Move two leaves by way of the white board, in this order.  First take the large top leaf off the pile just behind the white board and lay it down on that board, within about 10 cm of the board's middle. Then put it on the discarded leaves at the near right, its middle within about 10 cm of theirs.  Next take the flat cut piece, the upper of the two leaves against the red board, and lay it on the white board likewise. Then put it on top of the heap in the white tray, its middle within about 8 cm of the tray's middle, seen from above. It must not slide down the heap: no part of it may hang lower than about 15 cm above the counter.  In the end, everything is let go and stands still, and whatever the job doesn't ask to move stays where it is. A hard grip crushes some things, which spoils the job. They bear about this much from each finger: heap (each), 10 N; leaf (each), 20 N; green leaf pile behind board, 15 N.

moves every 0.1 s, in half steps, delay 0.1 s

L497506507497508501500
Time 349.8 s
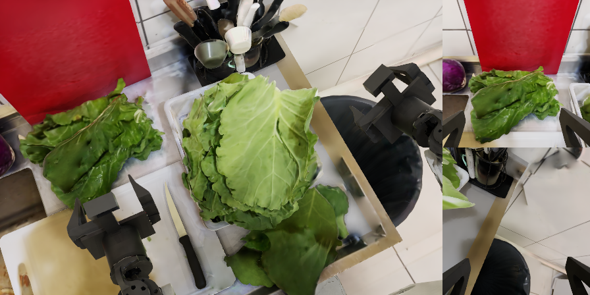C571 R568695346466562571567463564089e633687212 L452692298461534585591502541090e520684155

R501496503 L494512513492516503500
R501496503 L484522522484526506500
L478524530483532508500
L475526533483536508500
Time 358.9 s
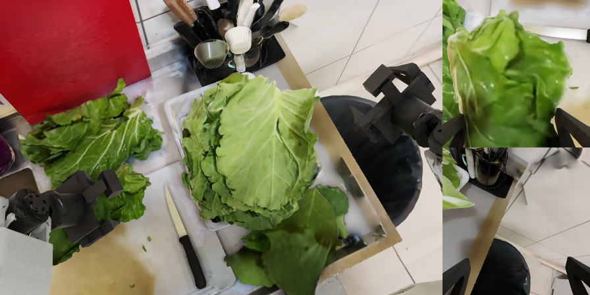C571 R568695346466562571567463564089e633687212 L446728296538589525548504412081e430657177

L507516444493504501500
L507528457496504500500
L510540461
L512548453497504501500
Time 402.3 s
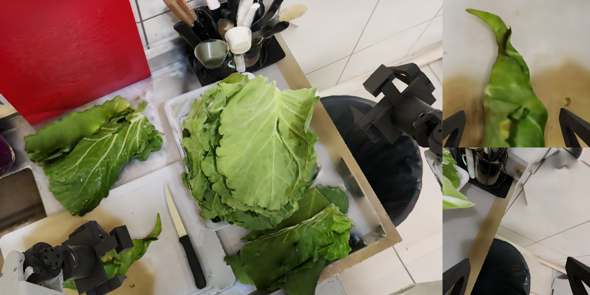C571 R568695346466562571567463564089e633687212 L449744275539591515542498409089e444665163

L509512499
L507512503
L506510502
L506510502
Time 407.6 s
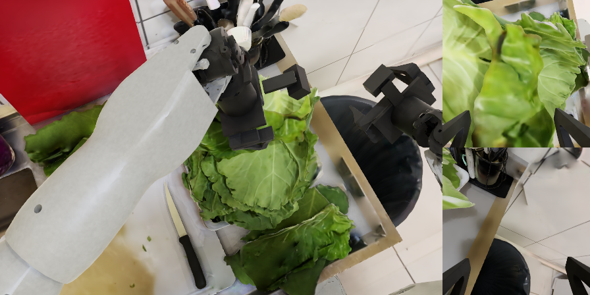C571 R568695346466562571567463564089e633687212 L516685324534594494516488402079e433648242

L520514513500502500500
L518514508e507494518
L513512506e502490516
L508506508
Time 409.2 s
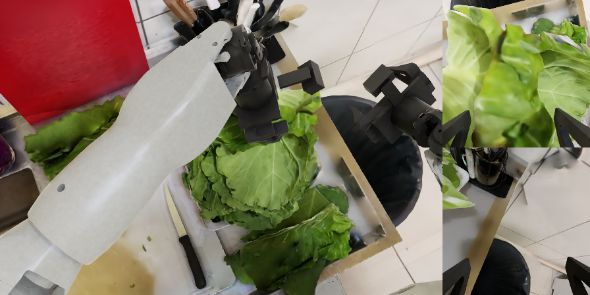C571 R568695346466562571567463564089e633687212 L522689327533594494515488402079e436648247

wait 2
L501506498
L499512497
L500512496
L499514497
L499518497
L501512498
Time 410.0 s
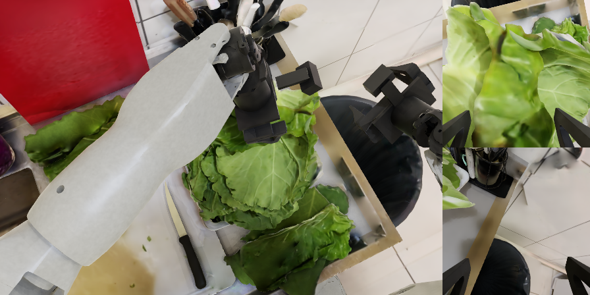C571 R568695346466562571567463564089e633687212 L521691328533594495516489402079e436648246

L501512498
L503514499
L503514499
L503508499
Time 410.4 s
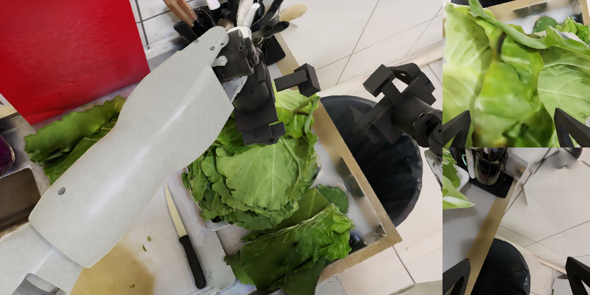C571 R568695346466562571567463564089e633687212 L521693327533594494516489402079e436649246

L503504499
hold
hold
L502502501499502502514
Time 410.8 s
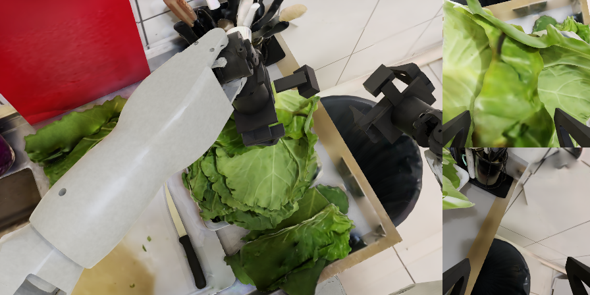C571 R568695346466562571567463564089e633687212 L521693327533594494516488402079e436649245

L500502500499500502511
L502500501500500500507
hold
hold
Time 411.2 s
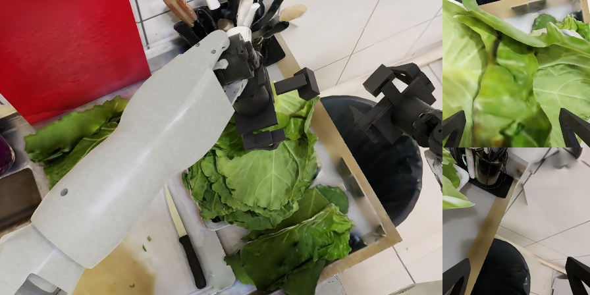C571 R568695346466562571567463564089e633687212 L521694327533594494516488402089e436649245

hold
L496482500
L488466502
L472440505
L461416505
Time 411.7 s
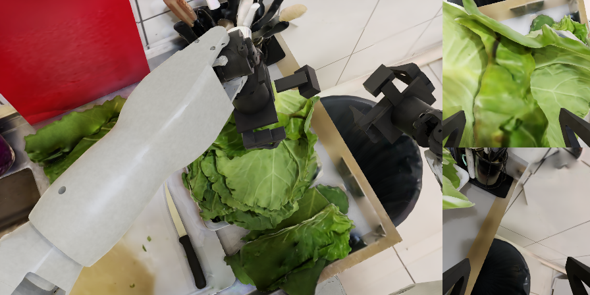C571 R568695346466562571567463564089e633687212 L520689327533594493515487402089e434646245

L438412493
L425416481
L444454483e454450476
L474488495e476470490
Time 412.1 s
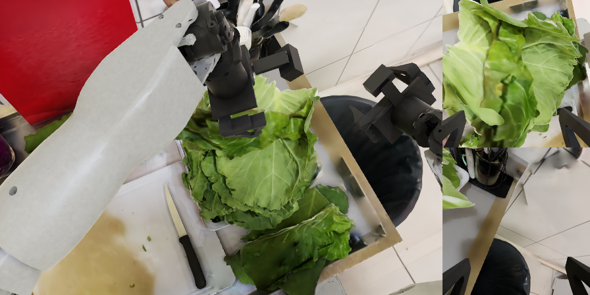C571 R568695346466562571567463564089e633687212 L509673325534594494516488402089e427639244

L496502498
hold
hold
hold
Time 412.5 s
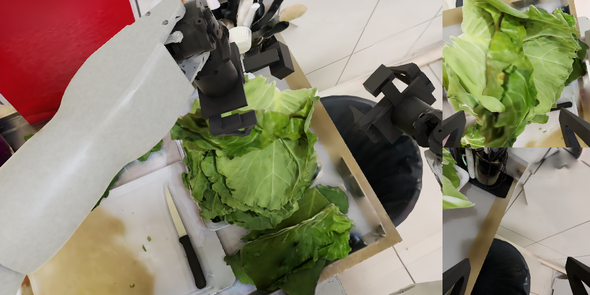C571 R568695346466562571567463564089e633687212 L508673325533594495516489402089e425636243

hold
hold
hold
hold
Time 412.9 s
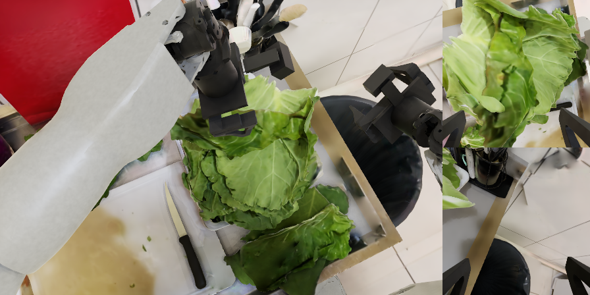C571 R568695346466562571567463564089e633687212 L508673325533594495516489402089e425636243

hold
hold
hold
hold
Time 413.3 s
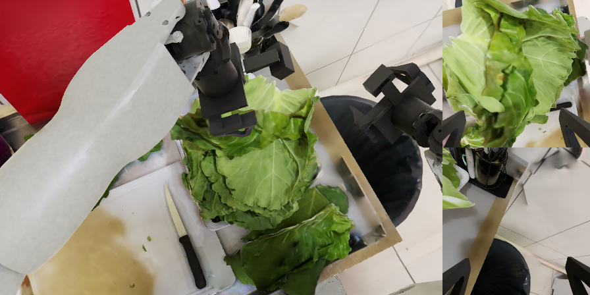C571 R568695346466562571567463564089e633687212 L508673325533594494516489402089e425636243

hold
hold
hold
hold
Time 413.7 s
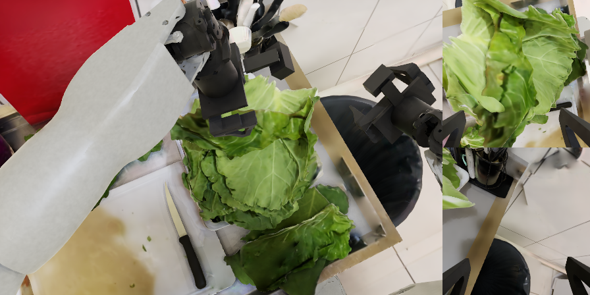C571 R568695346466562571567463564089e633687212 L508673325533594494516489402089e425636243

done
